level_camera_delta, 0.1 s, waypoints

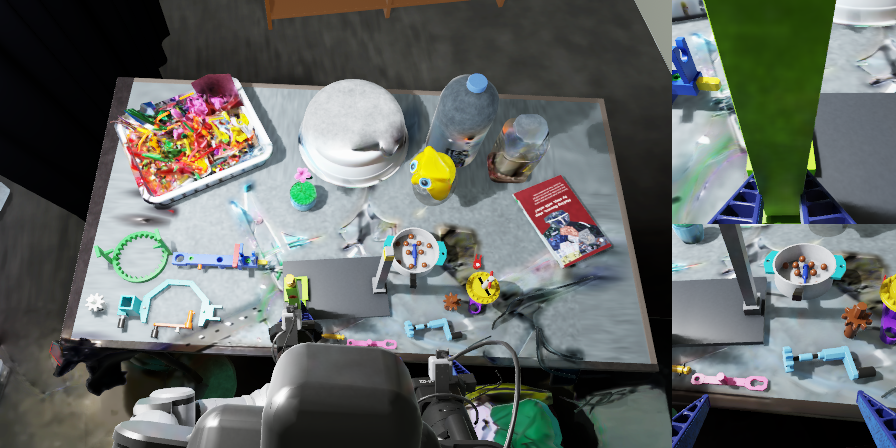R 215 1153 189, -8 59 80, 100 3 8, 103. L -74 1268 342, -5 39 92, 100 -1 6, 24. Camera 1326, 2 91 40, 100 -2 0

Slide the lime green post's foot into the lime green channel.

L499500506500501501486
